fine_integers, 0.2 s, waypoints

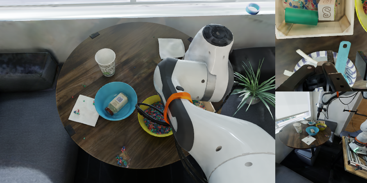R 652 -177 128, 17 3 -99, -23 97 -1, 36. Camera 275 -13 796, 46 1 -89, 1 -100 0
65177,-17693,12797,-3488,29519,119,3569

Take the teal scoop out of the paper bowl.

65916,-16031,13085,-2848,29193,338,3576
